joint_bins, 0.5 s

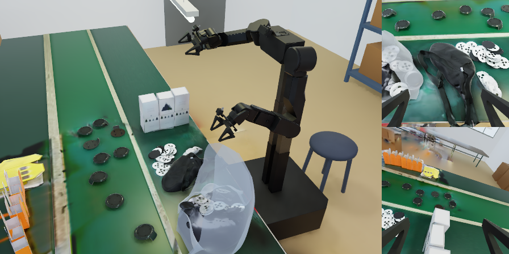R joints -63 46 59 -129 -19 -48 81, 581 -202 530, 96 0 -29, 9 -95 30, 99. L joints 5 -6 2 114 4 1 -68, 553 243 243, 78 4 -63, 3 -100 -2, 99. Torso joints 20. Base. Camera 1090 1482 1205, -26 -78 -56, -95 31 0

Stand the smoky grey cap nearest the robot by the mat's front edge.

128 128 128 128 128 128 128 252 128 128 128 128 128 128 128 253 128 147 128 120
